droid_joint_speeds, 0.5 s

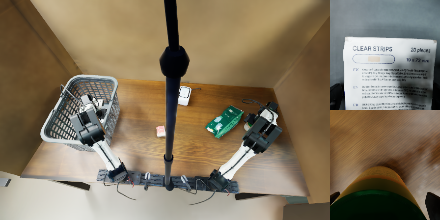R joints -38 125 95 -43 0 0, 381 -545 47, 22 -16 -96, -61 -79 -1, 94. L joints 35 113 71 -27 10 22, 375 475 42, 40 6 -91, 17 -99 1, 86. Camera -147 15 979, 54 3 -84, 8 -100 1

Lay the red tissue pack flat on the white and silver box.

[0.00, 0.00, 0.01, 0.00, 0.00, 0.00, 0.06, 0.01, 0.00, 0.01, -0.01, 0.00, 0.00, 0.16]
